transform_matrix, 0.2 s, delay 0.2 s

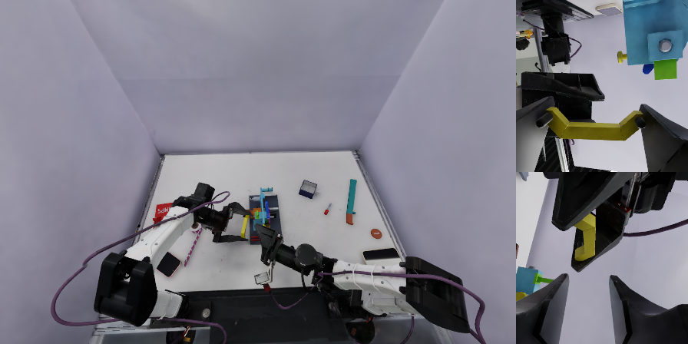R 212 31 218, 48 87 -8, -12 15 98, 40. L 234 74 195, -8 -79 -60, 96 -23 17, 84. Camera -55 41 878, 62 -2 -79, -4 -100 0
right matrix: -0.869 -0.123 0.479 0.212 0.460 0.153 0.874 0.031 -0.181 0.980 -0.077 0.218; gripper: 0.040
left matrix: 0.270 0.959 -0.084 0.234 0.565 -0.229 -0.793 0.074 -0.780 0.166 -0.604 0.195; gripper: 0.084

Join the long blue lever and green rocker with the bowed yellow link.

right matrix: -0.869 -0.123 0.480 0.224 0.461 0.152 0.874 0.049 -0.181 0.981 -0.075 0.216
left matrix: 0.267 0.960 -0.085 0.234 0.566 -0.228 -0.793 0.074 -0.780 0.164 -0.604 0.195; gripper: 0.072
